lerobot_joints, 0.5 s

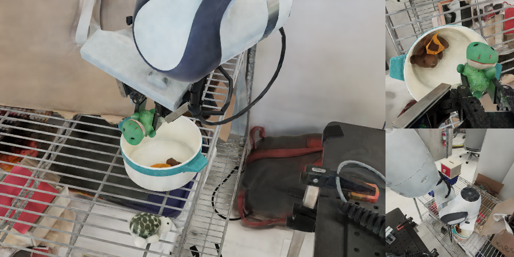R joints -5 35 -6 -120 17 167 76, 617 -138 86, 22 -3 -97, 95 -20 22, 29. Camera 387 379 594, 21 -69 -69, -96 -30 0
{"j1.pos": -4.9, "j2.pos": 34.9, "j3.pos": -6.4, "j4.pos": -119.9, "j5.pos": 16.9, "j6.pos": 167.1, "j7.pos": 75.7, "grip.pos": 33}

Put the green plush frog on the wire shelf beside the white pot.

{"j1.pos": -1.8, "j2.pos": 30.3, "j3.pos": -9.8, "j4.pos": -122.2, "j5.pos": 15.4, "j6.pos": 163.3, "j7.pos": 77.1, "grip.pos": 0}
